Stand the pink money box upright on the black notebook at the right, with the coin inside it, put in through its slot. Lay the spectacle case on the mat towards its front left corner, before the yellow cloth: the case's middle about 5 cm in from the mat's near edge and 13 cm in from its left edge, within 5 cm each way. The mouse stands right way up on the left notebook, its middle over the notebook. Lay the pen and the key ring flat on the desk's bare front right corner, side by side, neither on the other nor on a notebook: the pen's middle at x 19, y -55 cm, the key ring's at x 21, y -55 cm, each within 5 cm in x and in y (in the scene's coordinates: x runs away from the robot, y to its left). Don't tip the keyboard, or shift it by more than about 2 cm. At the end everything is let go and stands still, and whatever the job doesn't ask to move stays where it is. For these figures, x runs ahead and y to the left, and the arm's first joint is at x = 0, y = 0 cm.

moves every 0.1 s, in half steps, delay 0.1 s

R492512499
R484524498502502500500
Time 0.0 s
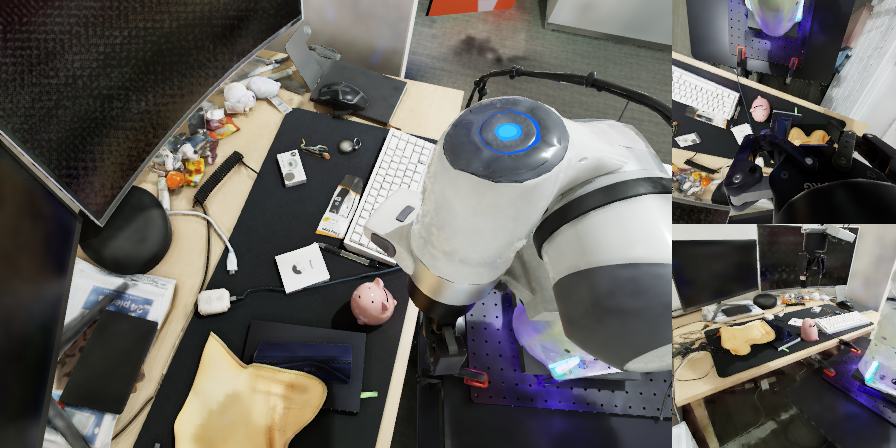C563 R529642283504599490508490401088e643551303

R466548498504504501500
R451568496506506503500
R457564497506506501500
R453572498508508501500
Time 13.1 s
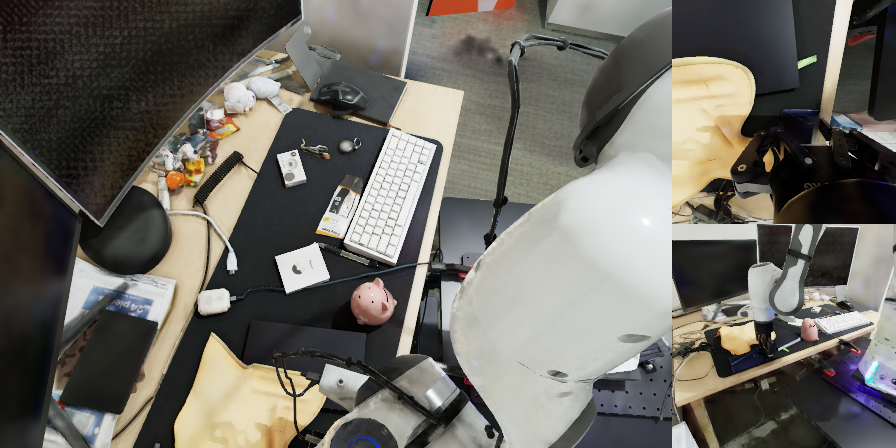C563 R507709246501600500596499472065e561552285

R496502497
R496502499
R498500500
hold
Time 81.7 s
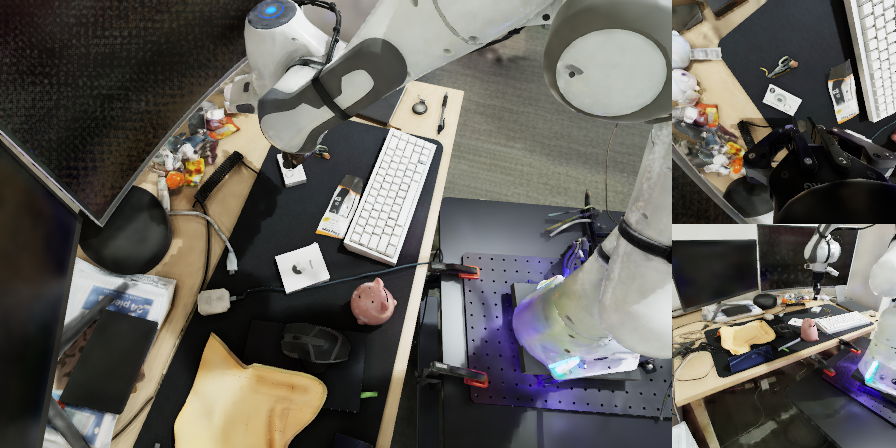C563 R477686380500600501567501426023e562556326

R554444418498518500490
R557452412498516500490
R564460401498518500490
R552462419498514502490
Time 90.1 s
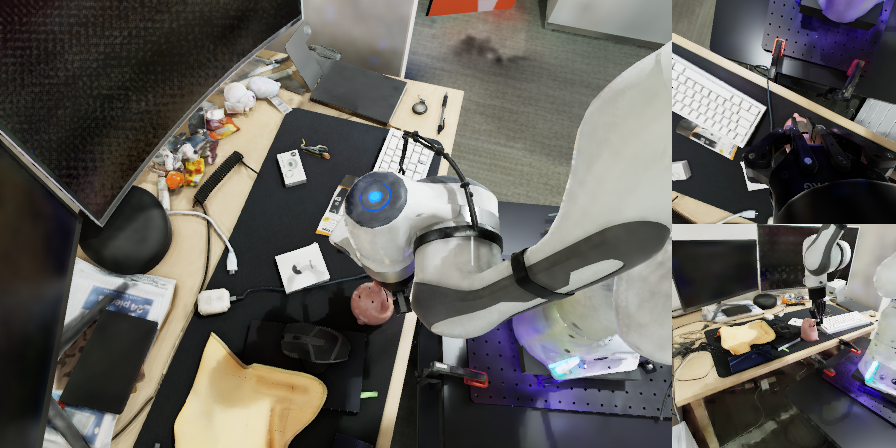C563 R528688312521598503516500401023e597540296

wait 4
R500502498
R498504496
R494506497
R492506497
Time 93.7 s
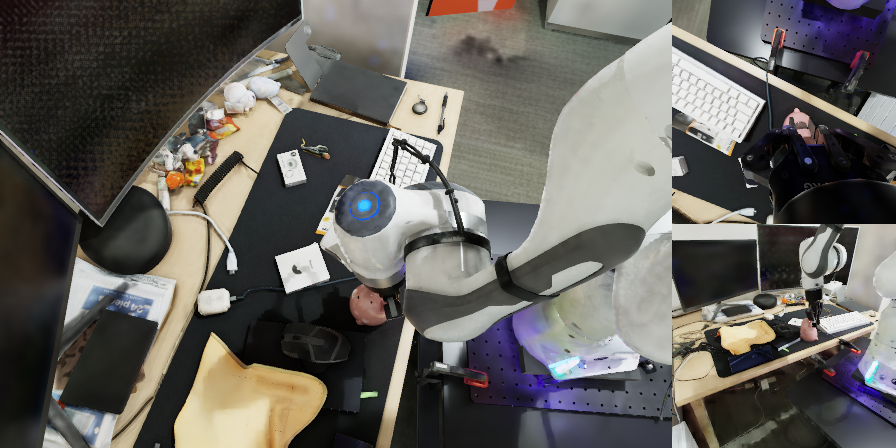C563 R525691311519598504518500402030e592540297

R542518515495480521500
R538514511494482519500
R525504505496488515472
R516498500497492510472
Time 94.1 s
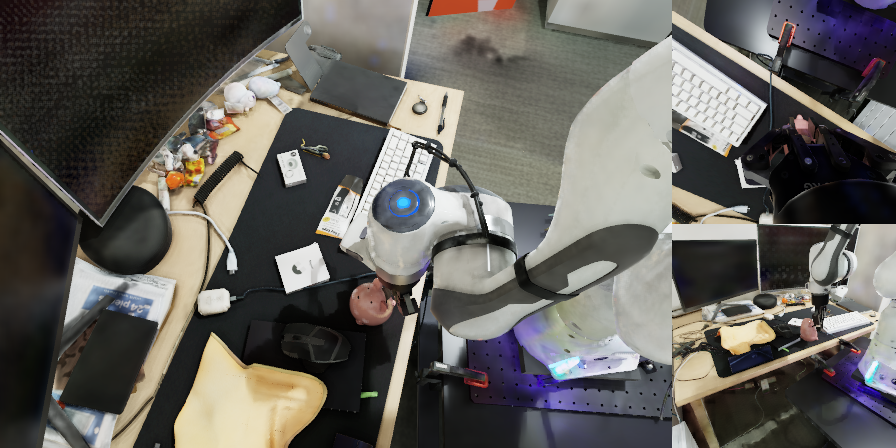C563 R529695313511599503526500403029e594540297

R510492499497494506475
R506490497499496506485
R506490499499498504494
R506492499
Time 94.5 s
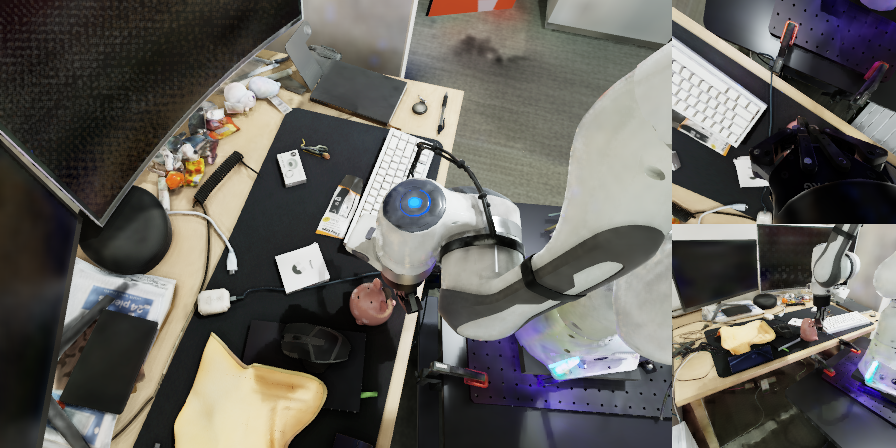C563 R530695313509600503528500404002e596540297

R508492499
R506494499
R504496499
hold
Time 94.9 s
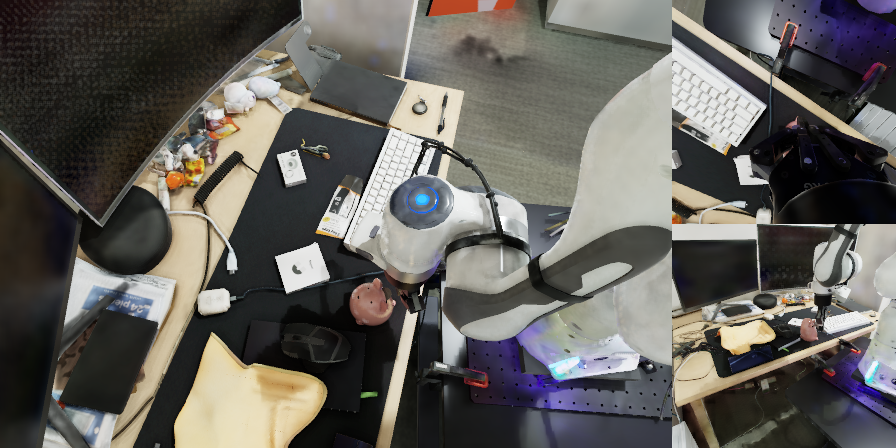C563 R531694313508600503529500404002e598540296

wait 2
R492500499
R485496496
R481492494
R477488495
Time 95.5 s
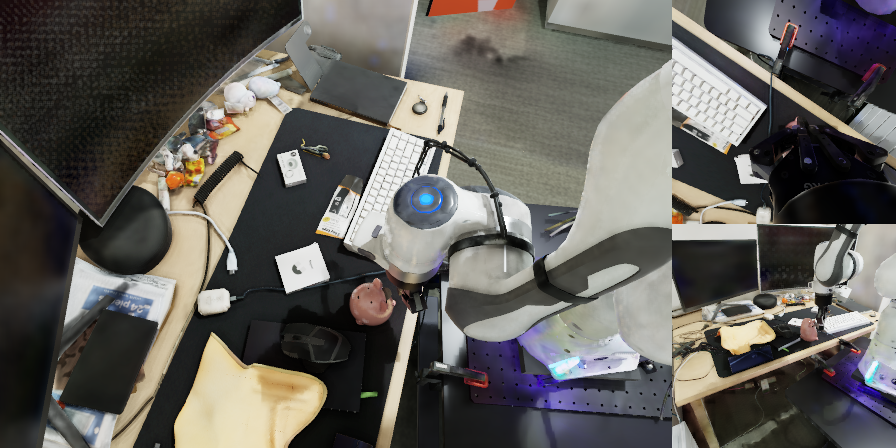C563 R531694313507600503529500404002e599540296

R477486495
R479484495
R481484494
R483484494
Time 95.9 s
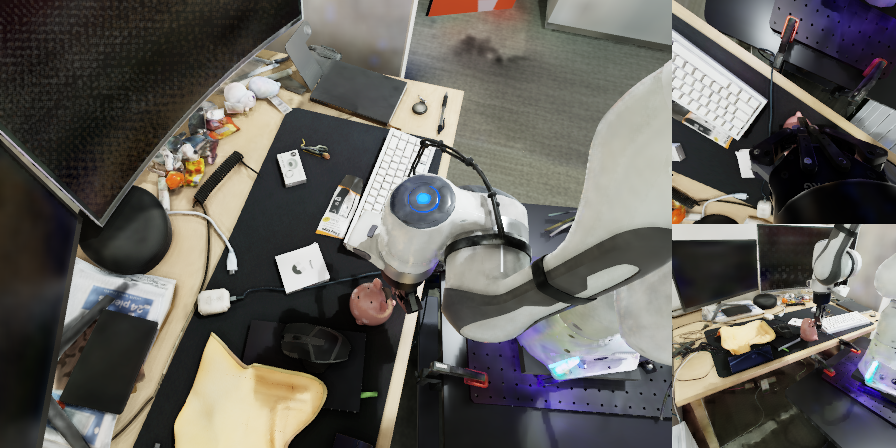C563 R528692312506600503529501404002e599540296

R489488495
R494490497
R498480498499500494540
R500468498499500494540
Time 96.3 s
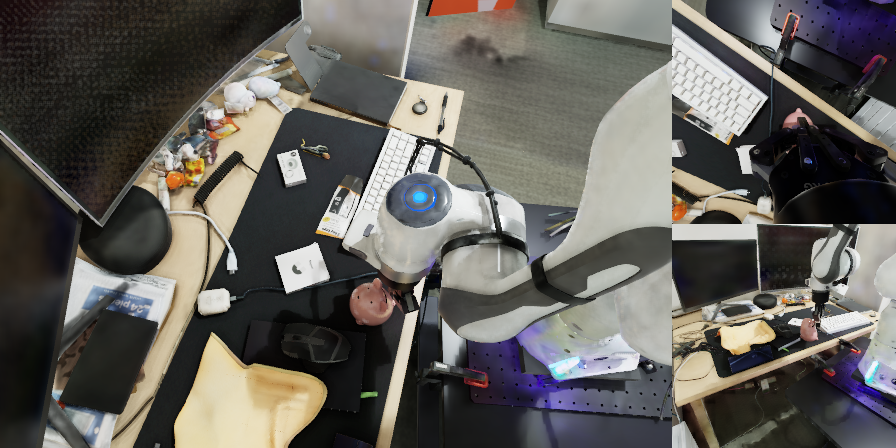C563 R526691312505600503529501404004e600540296

R494450497499500496540
R487434496500500498540
R477444493498500502540
R470460490499500504540
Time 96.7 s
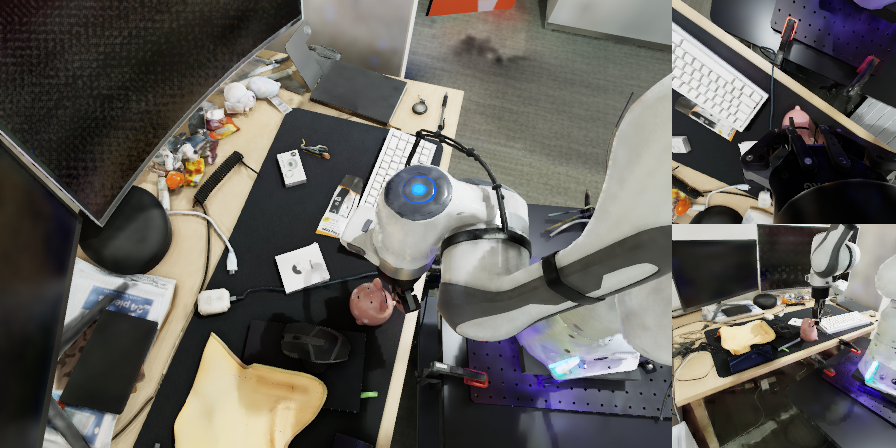C563 R525685311505600502529501404040e605540294

R472478489496500502540
R474490489496500501539
R475494491496502501530
R477498493498502498521
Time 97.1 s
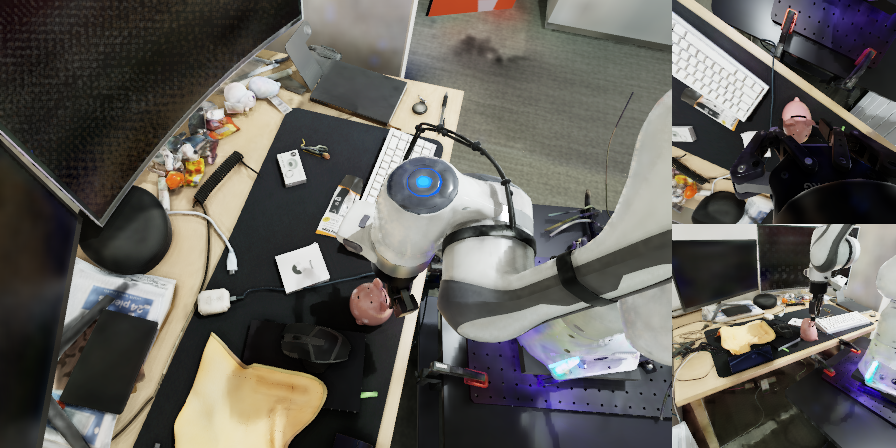C563 R522682310501600502529501404071e609540293

R477500493498500500513
R475502493
R471504492498500500500
R473506493
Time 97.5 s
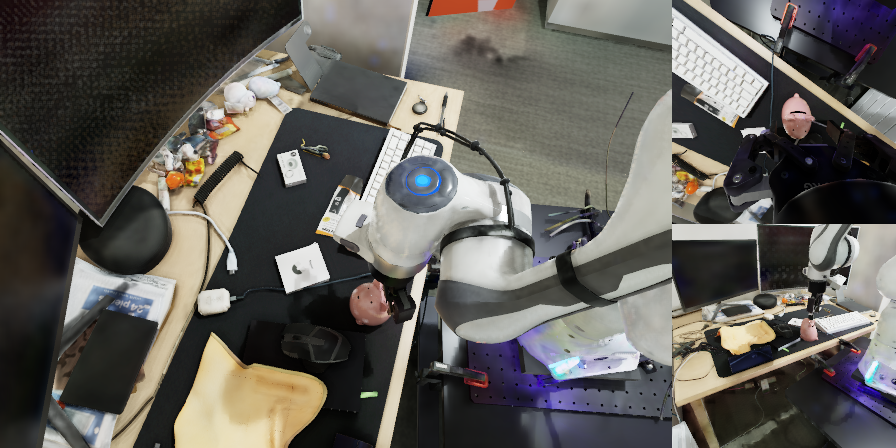C563 R520681309500600501529501404088e609540293

R477506495
R483508496
R485506496
R488506498
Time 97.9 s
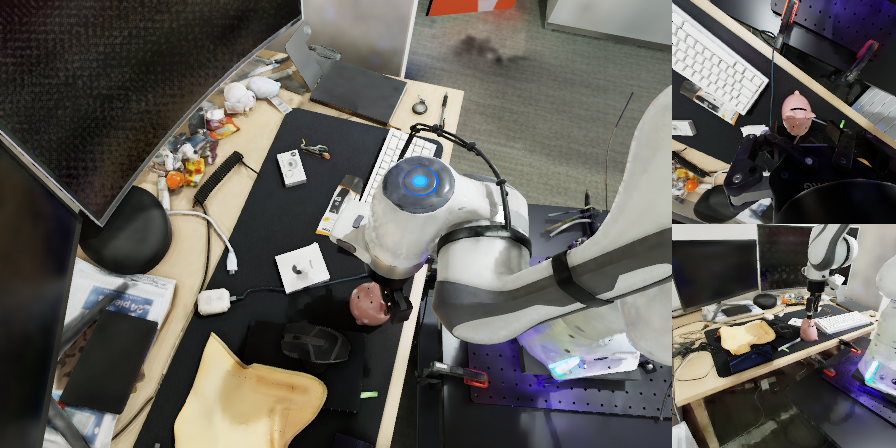C563 R519681309499600501530501404088e608540294

R488506498
R488506498
R492506497
R496504499
